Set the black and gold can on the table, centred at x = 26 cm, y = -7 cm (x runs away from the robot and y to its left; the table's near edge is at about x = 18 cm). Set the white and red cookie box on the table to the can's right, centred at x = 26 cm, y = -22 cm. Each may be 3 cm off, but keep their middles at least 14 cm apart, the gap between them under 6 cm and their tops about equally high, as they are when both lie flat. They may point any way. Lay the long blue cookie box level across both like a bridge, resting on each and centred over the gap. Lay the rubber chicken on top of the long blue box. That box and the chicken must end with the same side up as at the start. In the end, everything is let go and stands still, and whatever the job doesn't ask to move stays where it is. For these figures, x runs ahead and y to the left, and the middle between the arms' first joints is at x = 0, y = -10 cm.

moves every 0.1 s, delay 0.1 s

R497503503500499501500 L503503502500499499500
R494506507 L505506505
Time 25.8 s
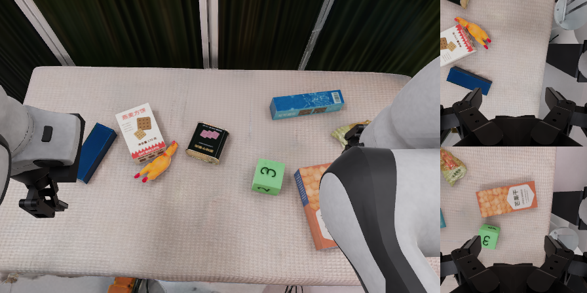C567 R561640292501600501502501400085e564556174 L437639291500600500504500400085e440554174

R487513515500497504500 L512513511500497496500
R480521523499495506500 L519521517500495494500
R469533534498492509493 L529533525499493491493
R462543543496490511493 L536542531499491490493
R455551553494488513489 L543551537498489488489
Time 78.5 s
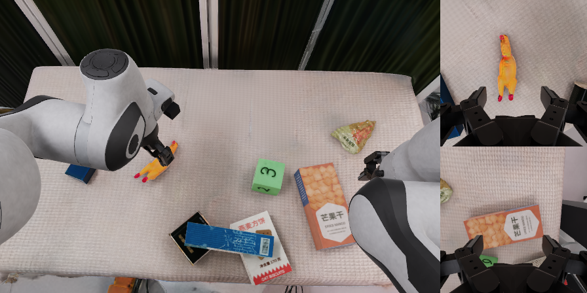C567 R579666292501600501498501400079e571552183 L464682323502600498579497439073e442550231

R500493494499496501500 L495504507502501502500
R500493494499496501500 L495504506502501502500
R500494495499497501500 L496504505
R499495497 L498504504
R499497498 L499503502
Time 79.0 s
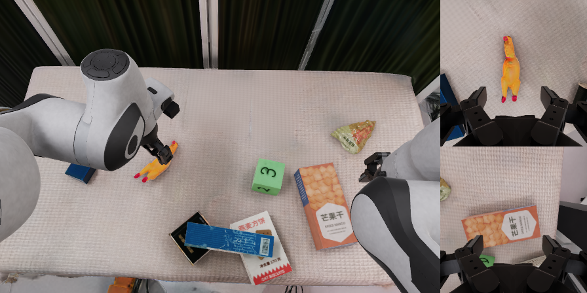C567 R579665290501600500501500400079e571552182 L463683324501600500579499438073e442551231

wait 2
R499502500
R499502500
R499502500
R499502500
R499502500
R499502500
R499502500
R499502500
R499502500 L500504500
R499502500 L500509500
R499502501 L500522501500499501500
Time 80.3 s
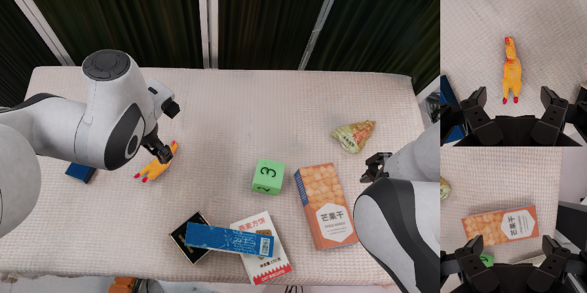C567 R579664290500600500502500400079e571553181 L463684324500600500579500438073e441552234

L501535501
L501548501
L502557501499499498500
L501556500
L501552500
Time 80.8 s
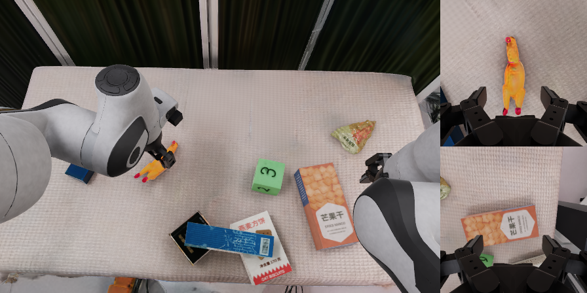C567 R579664290500600500502500400079e571553181 L463697325500600500579500439073e439555243

L501541500
L502531502
L502519504
R499500502 L501511504
R499499502 L500506504
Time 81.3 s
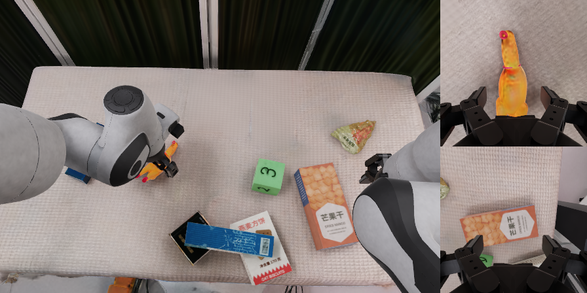C567 R579665290500600499501499400079e571552181 L463709324501600499580498439073e437560252

R499499502 L499503503
R499499502 L499502503
L499503502
L499503502
L499503502
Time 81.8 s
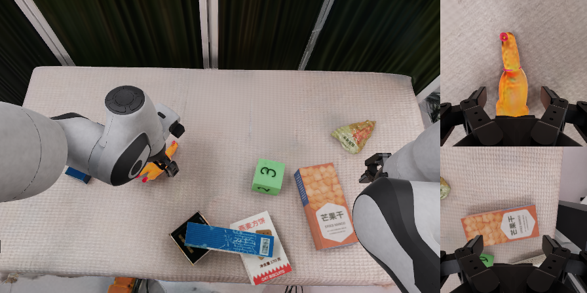C567 R579665290500600500501500400079e571552181 L463709325501600499580499439073e437561253

L500503502
L501502501
hold
hold
hold
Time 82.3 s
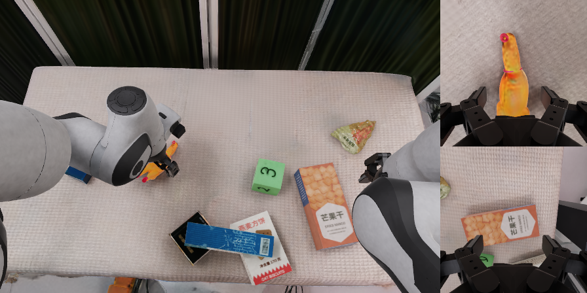C567 R579665290500600500501500400079e571552182 L463710325500600500579499439073e438561254

hold
hold
L499500500500500500460
L499500500500500500460
L499500500500500500460
L500500500500500500460
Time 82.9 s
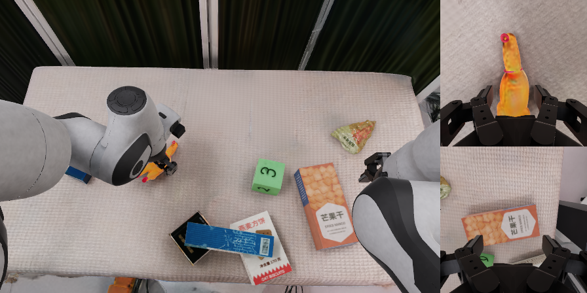C567 R579664290500600500502500400079e571552182 L463710325500600500580499439042e438561254

L500500500500500500460
L500500500500500500471
L500500500500500500474
L500500500500500500474
L500500500500500500474
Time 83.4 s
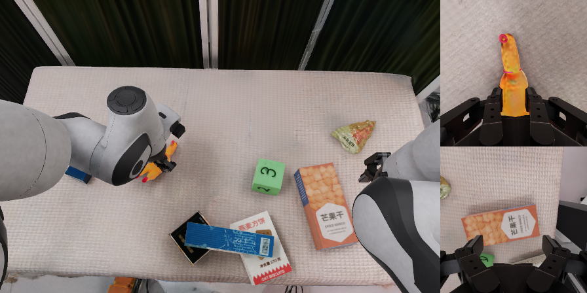C567 R579664290500600500502500400080e571552182 L463710325500600500580500439026e438561253

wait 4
L500496500
L500493500
L500485499
L501477498
L505466492500503500490
L508457486499506500490
L515451475499511500490
L520448465499515500490
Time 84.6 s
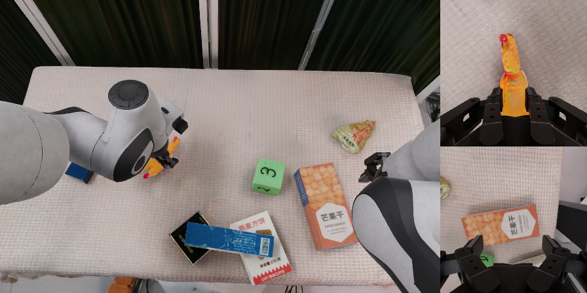C567 R579664290500600500502500400079e571552182 L466703326500600501577500436026e439558248

L527452451499521500490
L532456441499525501490
L536461434499530501490
L539465430500532501490
L541467429500533501490
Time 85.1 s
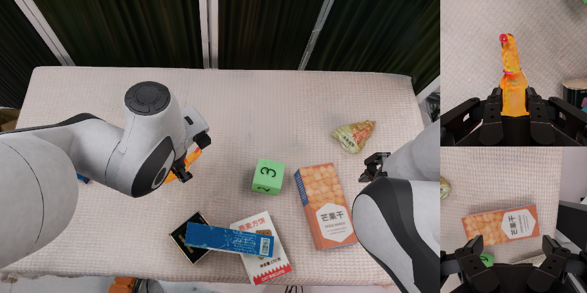C567 R579664290500600500502500400079e571552182 L481689311501600500553499415026e445551230

L541467429500534501490
L541468431501534501490
L540469433501534501490
L536476439501531501490
L531483444501528500490
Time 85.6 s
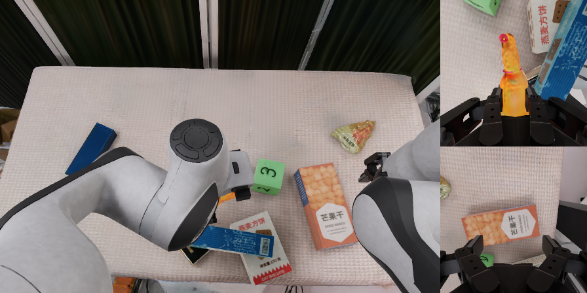C567 R579664290500600500502500400080e571552182 L501680289500600500512500401026e450548211

L524493453500523500490
L518501460499519499490
L510507470499513499490
L505511477499509499490
L500512485499506498490
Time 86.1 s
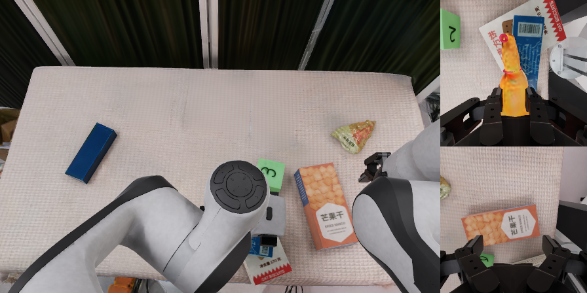C567 R579664290500600500501500400079e571552182 L509679277498600501489501401026e450548203

L499513489499504498490
L499511492498502498490
L499508493498502498490
L500506493
L500504494
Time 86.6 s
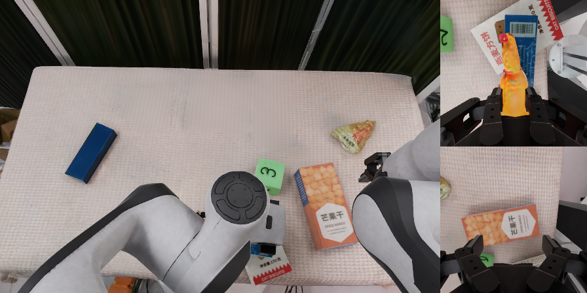C567 R579664290500600500501500400079e571552182 L509682276498600501487501401026e451548203

L499503494
L499503494
L499503495
L499502496
L499500498
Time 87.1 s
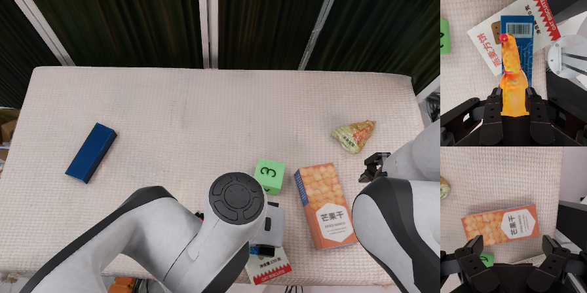C567 R579664290500600500501500400079e571552182 L509683275500600500486500401026e451548204

hold
L499498501
L499498501
L499498501
L499498501
L499498501
L499498501
L499498501
L499498501
L499500500
L499502500
L499507499
L499511499
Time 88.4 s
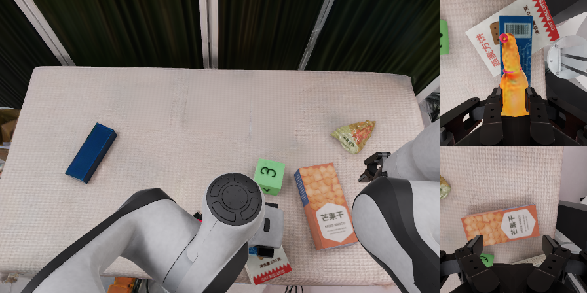C567 R579664290500600500501500400079e571552182 L509683275500600500486500401026e451548203

L499513499
L500514498
L501512499499499500540
L502511499499499500540
L503510499498499500540
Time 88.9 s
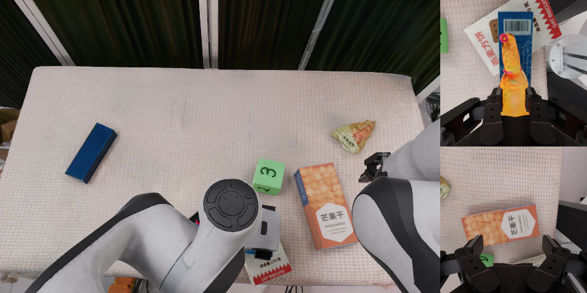C567 R579664290500600500501500400079e571552182 L508685275500600501486501401036e451548203

L503509499498499500539
L503508499498499501528
L503507499498499501516
L503503499498499500505
L503498501
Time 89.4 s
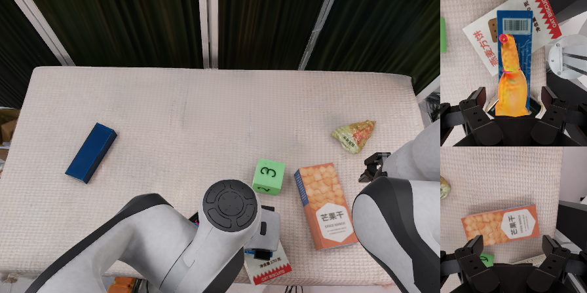C567 R579664290500600500501500400079e571552182 L508686274500600501486501401075e452548204

L503484502
L503472502
L502453501
L501436500
L501425498
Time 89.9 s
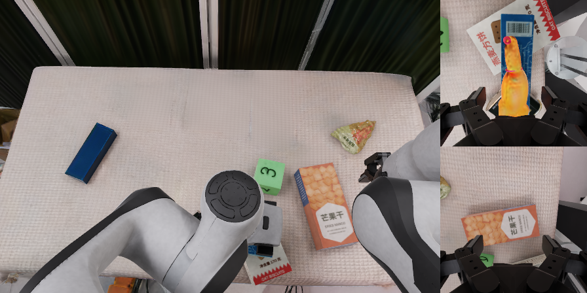C567 R579664290500600500501500400079e571552182 L509679276500600498488498401075e450549200

L501420495
L501433493
L501448491
L501469491
L501484491
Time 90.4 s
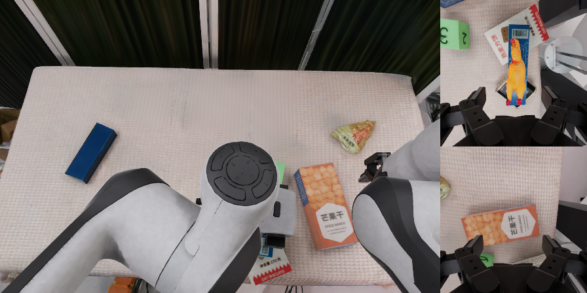C567 R579664290500600500501500400079e571552182 L509659277499600501488501401075e446550186

L501492492498502499500
L501494492498502499500
L501494492498502499500
L502493494
L501494496
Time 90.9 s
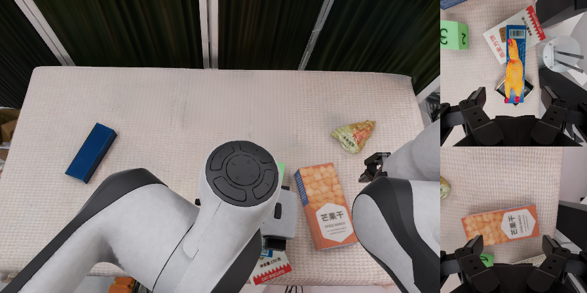C567 R579664290500600500501500400079e571552182 L509657275499600500487500401075e445551184

L501495498
L500497499
hold
hold
hold
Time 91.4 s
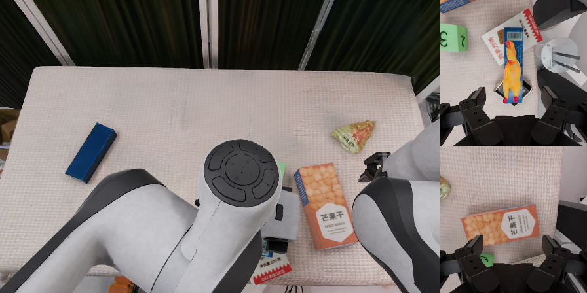C567 R579664290500600500501500400079e571552182 L509655274500600500486500401075e444551183

hold
hold
hold
hold
hold
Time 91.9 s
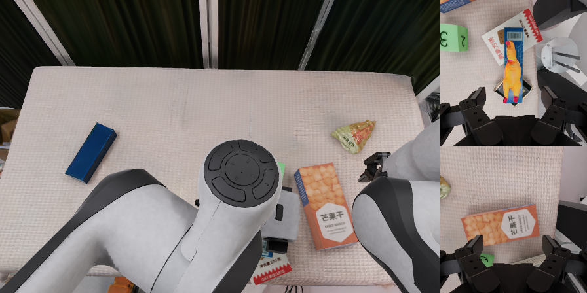C567 R579664290500600500501500400079e571552182 L509655274500600500486500401075e444551183

hold
hold
hold
hold
hold
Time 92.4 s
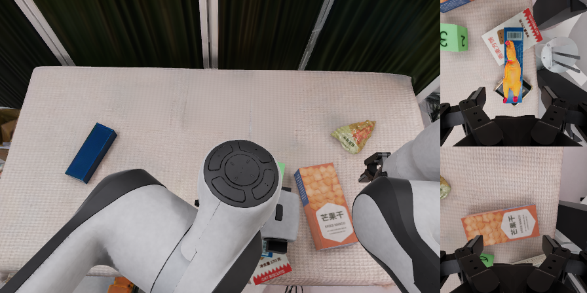C567 R579664290500600500501500400079e571552182 L509655274500600500486500401075e444551183

hold
hold
hold
hold
hold
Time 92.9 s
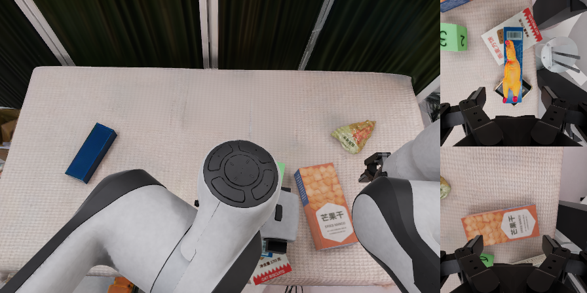C567 R579664290500600500501500400079e571552182 L509655274499600500486500401075e444551183

done
